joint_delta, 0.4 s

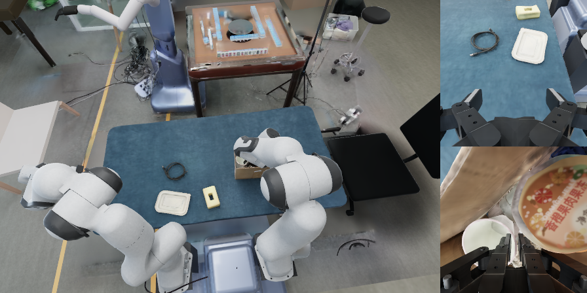R joints 20 4 -14 -150 40 153 -28, 437 -186 93, 6 28 -96, -72 -66 -23, 11. L joints 36 19 19 -112 -30 89 111, 348 547 197, 1 -71 -71, -100 -2 0, 85. Camera -101 -3 1233, 50 -3 -86, -11 -99 -3

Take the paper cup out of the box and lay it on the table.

R499504503507501498501500 L500500500500500500500501
